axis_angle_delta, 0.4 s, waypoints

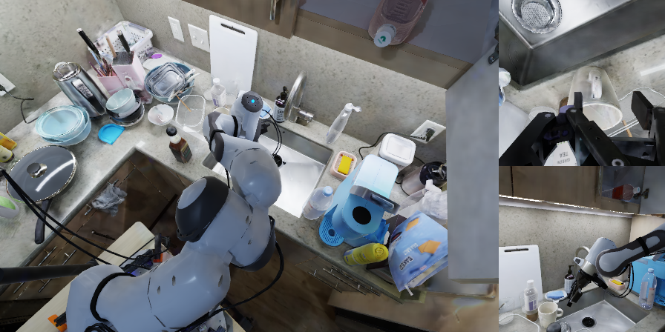R 683 305 131, 15 47 -87, -95 32 1, 54. Camera 247 -162 971, 35 29 -89, 64 -77 1

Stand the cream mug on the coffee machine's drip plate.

position: 1.5 3.6 -5.7; rotation: -0.51 -0.47 -0.72 0.7; gripper: 3.8
